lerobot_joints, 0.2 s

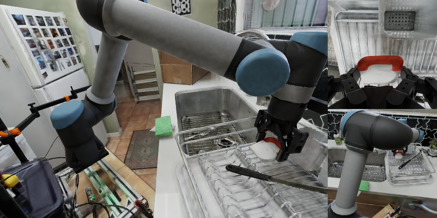R joints -247 -54 79 -106 -96 -32, 353 -570 88, -16 11 -98, -58 -82 1, 73. Camera -88 -652 435, 58 69 -44, 71 -69 -14
{"j1.pos": -247.5, "j2.pos": -54.1, "j3.pos": 79.4, "j4.pos": -105.8, "j5.pos": -96.0, "j6.pos": -31.6, "grip.pos": 85}

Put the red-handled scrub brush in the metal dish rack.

{"j1.pos": -247.5, "j2.pos": -52.3, "j3.pos": 80.8, "j4.pos": -108.8, "j5.pos": -96.0, "j6.pos": -31.6, "grip.pos": 38}
